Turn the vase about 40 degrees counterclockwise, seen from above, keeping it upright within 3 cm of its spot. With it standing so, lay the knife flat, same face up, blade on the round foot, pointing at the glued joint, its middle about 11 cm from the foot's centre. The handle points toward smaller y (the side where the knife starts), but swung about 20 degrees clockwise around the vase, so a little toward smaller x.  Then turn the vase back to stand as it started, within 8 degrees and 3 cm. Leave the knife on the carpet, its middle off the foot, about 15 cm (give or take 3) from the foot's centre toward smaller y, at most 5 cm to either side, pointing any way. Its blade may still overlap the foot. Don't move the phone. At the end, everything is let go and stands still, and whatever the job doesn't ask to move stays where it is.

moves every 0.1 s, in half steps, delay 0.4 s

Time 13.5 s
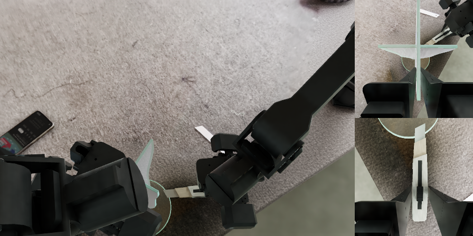C559 R519660303470596500492498600024 L474621286519591537588500453003

R503498490499494502490
R500498494
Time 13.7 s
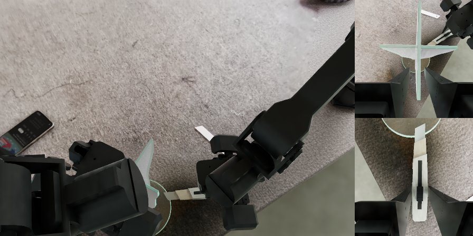C559 R520660302471596498490499599024 L473621286519591538589500454023

hold
hold
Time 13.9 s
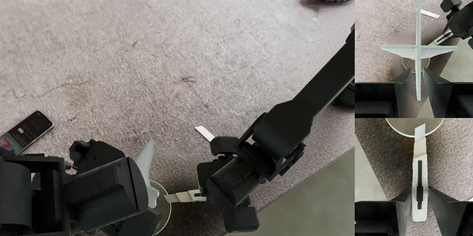C559 R520660301471596498489498599024 L473621287519591537589500454020

hold
hold
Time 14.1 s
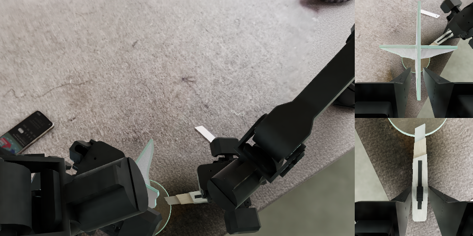C559 R520660300471596498487498599024 L473621287519591537589500454021

hold
R490500497
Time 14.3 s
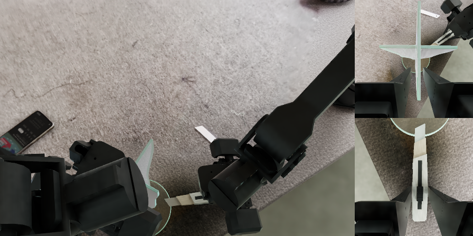C559 R520660300471596497486498599024 L473621287519591537589500454021

R484502497
R480504498
R482504498499502502490
R488502498
R490502497
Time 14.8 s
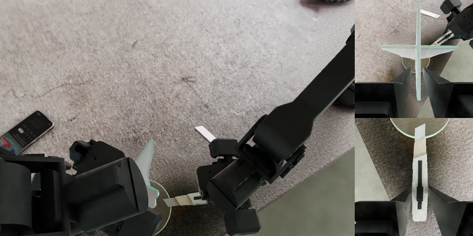C559 R519660299470595497486499599024 L473621287519591537589500454021

R489502496
R488502498
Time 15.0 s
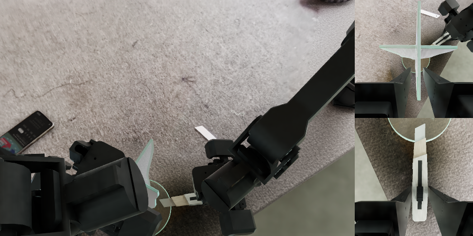C559 R517661299470595497486499599024 L473621287519591537589500454021

R488500498
R490502497
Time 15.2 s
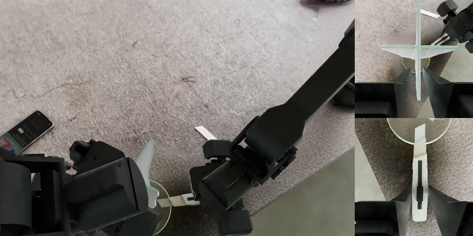C559 R516661299469595497487499599024 L473621287519591537589500454021

R490502499501500503490
R492502498
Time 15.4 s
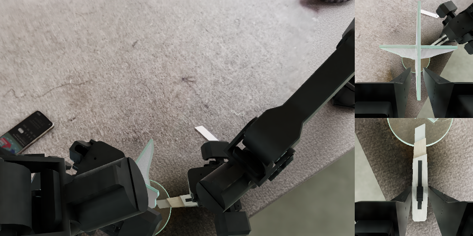C559 R515661299469595497487499599024 L473621287519591537589500454021

R490502499
R490502499
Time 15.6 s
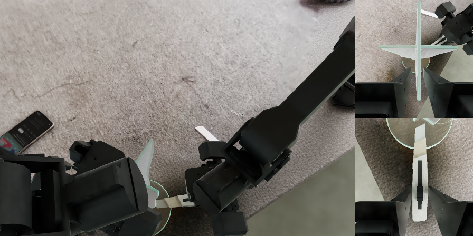C559 R514661299469595497487499599024 L473621287519591537589500454021

R494504500
R498508499
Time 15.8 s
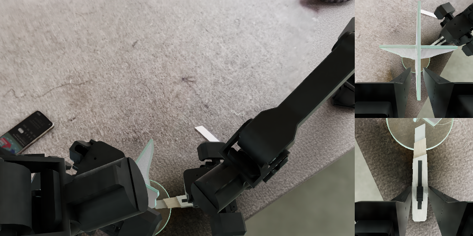C559 R513662298469595497487498599024 L473621287519591537589500454021

R498510499
R498512499
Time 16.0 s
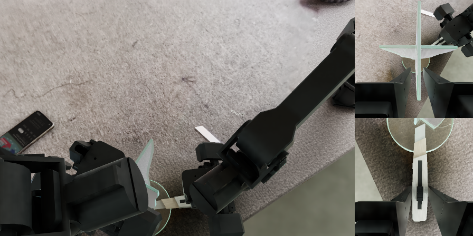C559 R512662298468595497487498599024 L473621287519591537589500454021

R498510499
R498506499
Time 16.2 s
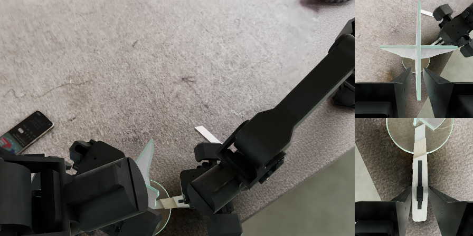C559 R511662298468595498487498599024 L473621287519591537589500454021

R500504500500498500518
R500502500500500500518
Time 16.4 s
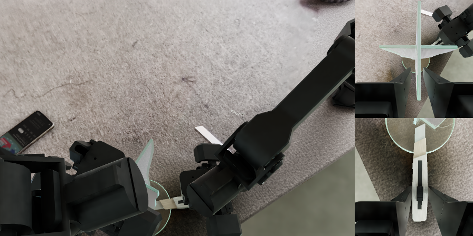C559 R511663298468595498487498599024 L473621287519591537589500454021

R501504503500500500517
hold
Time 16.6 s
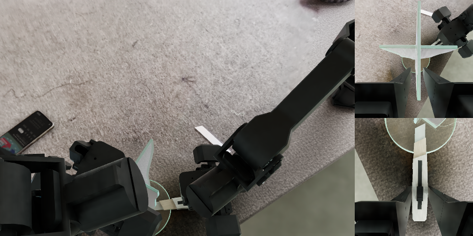C559 R511664298468595498487498599024 L473621287519591537589500454021

hold
hold
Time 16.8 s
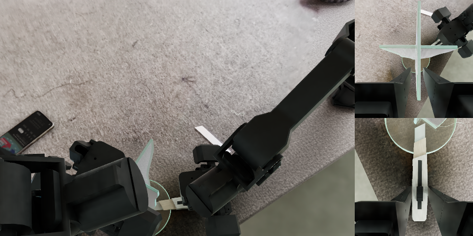C559 R511664298468595497487498599024 L473621287519591537589500454021

hold
hold
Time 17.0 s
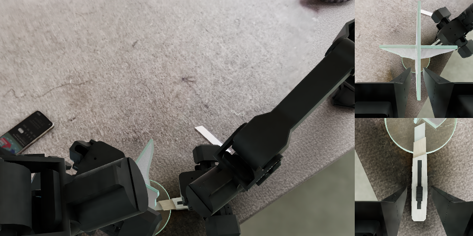C559 R511664298468595497486498599041 L473621287519591537589500454021

hold
hold
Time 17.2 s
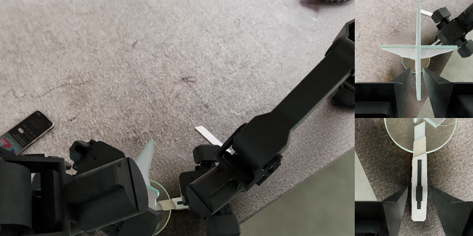C559 R511664298468595497486498599040 L473621287519591537589500454021

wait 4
R501500498500500500461 L500500500500500500480
R501500498500500500461 L500500500500500500480
R500500500500500500475 L500500500500500500493
R500500500500500500477
R500500500500500500477
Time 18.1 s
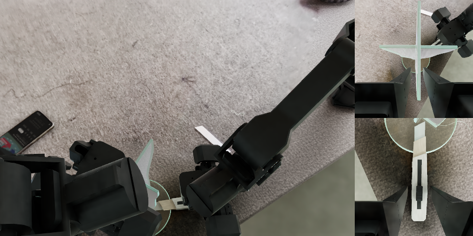C559 R511664298468595497486498599040 L473621287519591537589500454021

R500500500500500500477
R510494503
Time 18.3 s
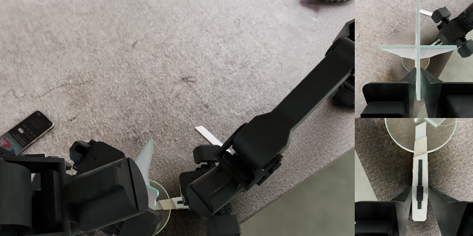C559 R511664298468595497486498599024 L473621286519591537589500454003

R520488504
R522484503
R519492513 L500502500500502500497
R516498522 L497500501500504500497
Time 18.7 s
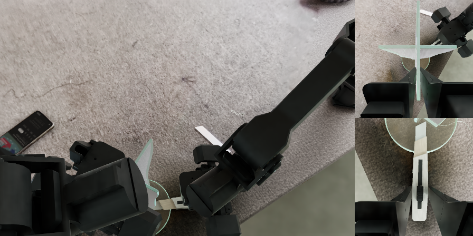C559 R511664298468595497486498599024 L473621286519591537589500454003

R514502528501500498490 L497502501500506500497
R514500528 L497502501500508500497
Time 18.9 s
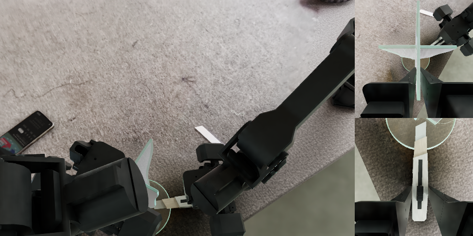C559 R513663298468595497486498599024 L473621286519591537589500454003

R510500520 L497500501500508500497
R510502520501500498490 L497500503502510501497
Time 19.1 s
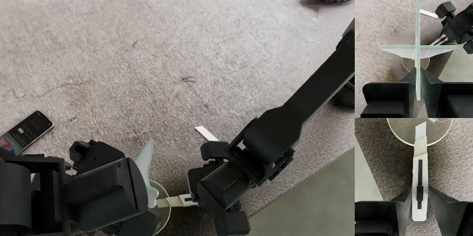C559 R515662300468595497486498599024 L473621286519591537588500453003

R512502523 L495500503500516500497
R515500526 L495500503500518500497
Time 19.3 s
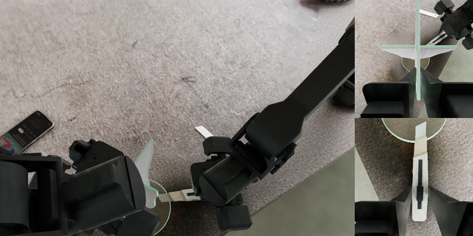C559 R517662303469595498487498599024 L473621287520591537588500452003

R510500520 L497500503500514500497
R505508510 L494502504502522501497
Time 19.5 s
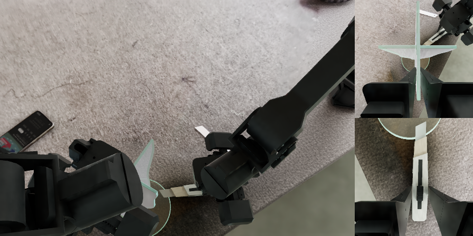C559 R517662304469595498487498599024 L473621287521591537587500450003

R501516504498500499490 L491502508502532501497
R501512504 L491500510502538501497
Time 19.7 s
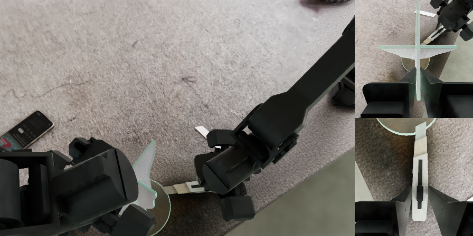C559 R519662307470595498486498599024 L473621287523591535583500445003

R501504503 L493500508499540502498
R500500500500500500524 L493500508500540500498
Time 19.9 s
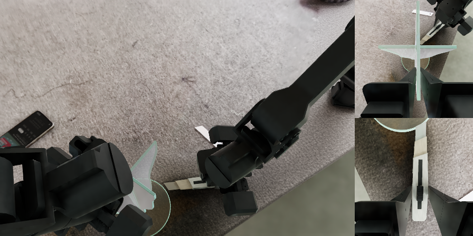C559 R520663309470595498486498599024 L472621288525591534580500441003

R498498499500500500524 L492500510502538501498
R499500502500500500527 L493500508502534501498
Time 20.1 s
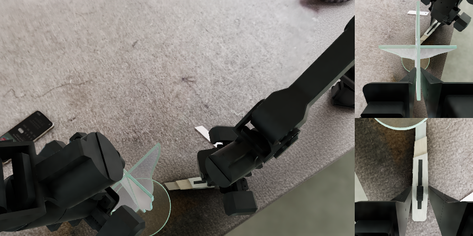C559 R520664309470595497486499599024 L472621288528590532575500434003

R500500500500500500508 L493500508502532501498
R502490501501500498510 L496500505500520500498
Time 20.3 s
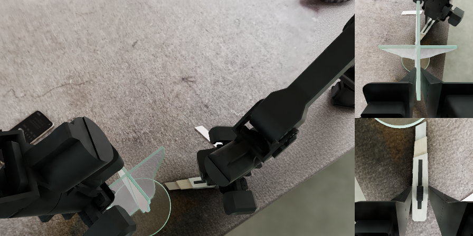C559 R520665309470595497486499599025 L471621290533591527563500423003

R500476500500500500509 L499500504500512500498
R500468500 L499500502500508500498
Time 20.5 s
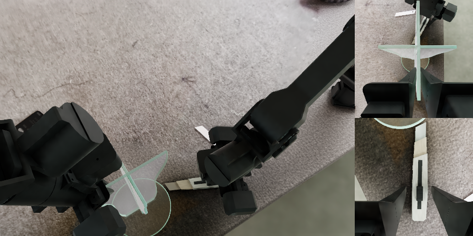C559 R520664309470595497486499599048 L470621290536591522553499415003

R500470500 L499500502500508500498
R500476500 L499498502500506500498
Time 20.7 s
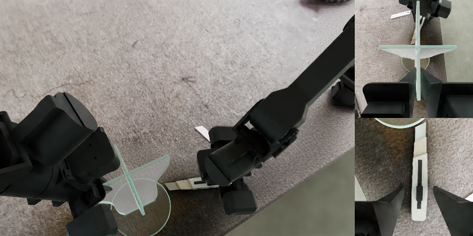C559 R520664309470595497486499599054 L469621291538591519544500410003

R508480502
R515478507
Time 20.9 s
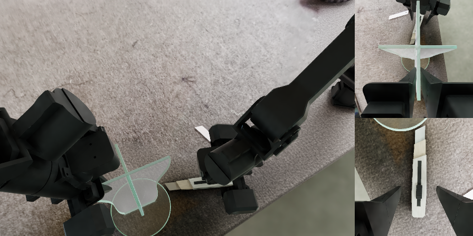C559 R520662309471596497486499599063 L469621291539591518542500409003

R518476510
R518476510
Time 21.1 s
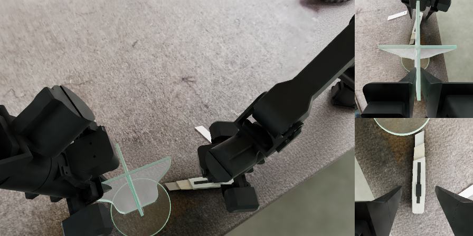C559 R520659309470595497486499599059 L469621292539591516539499408003

R518478508
R518478508
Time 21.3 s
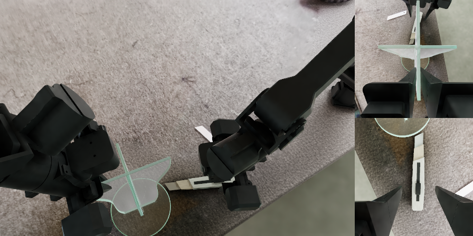C559 R521657310470595497486499599059 L469621292539591516539499408003

R515482507
R515482507 L500500500500500500532
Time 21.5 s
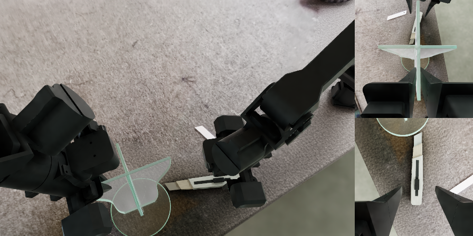C559 R523654311470595497486499599059 L469621292539591516539499408003

R516480509 L500500500500500500532
R518478510 L499500502500500500526
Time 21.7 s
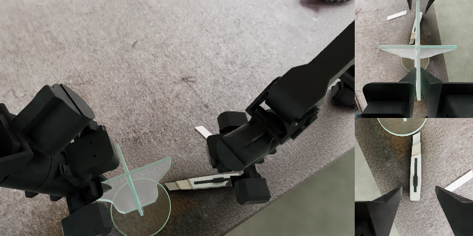C559 R524652311470595497486499599059 L469621292539591516539499408003

R513486506
R505496504 L496488499500500500515
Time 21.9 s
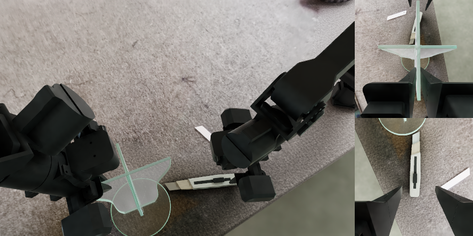C559 R526650312470595497486499599059 L469621292539591516539499408006

L493480496500500500518
L490476497501500498508
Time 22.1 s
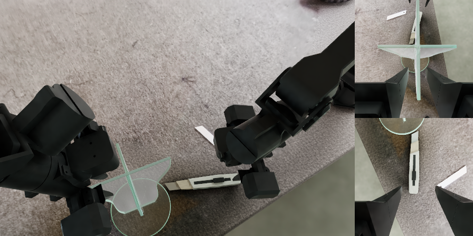C559 R527648313470595497486499599059 L469621292539591515538499408034

L490482497
L494482498
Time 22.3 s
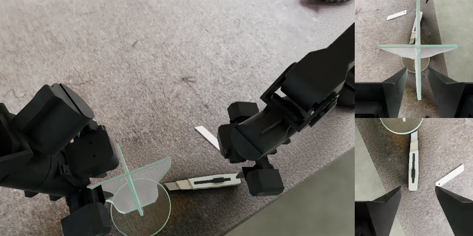C559 R529647313470595497486499599059 L469621292539591516539499408039

L501482498
L503480499499500502500
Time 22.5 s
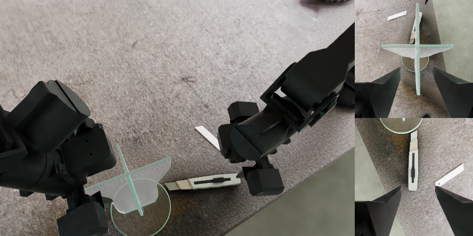C559 R529647313470595497486499599059 L468619291539591516538499408053

L504484501
L501486503
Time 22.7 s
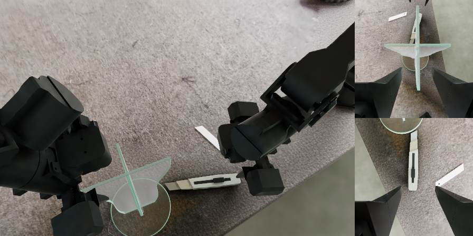C559 R529647313470595497486499599059 L467617291539591516538499408051

L501490503
L502490501
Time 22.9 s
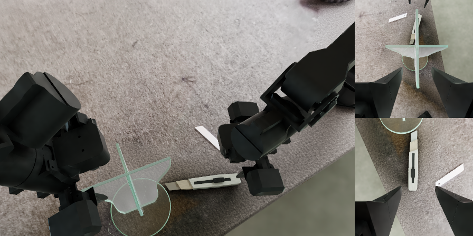C559 R529647313470595497486499599059 L468615291540591515538499408051

L502490501
L500490500
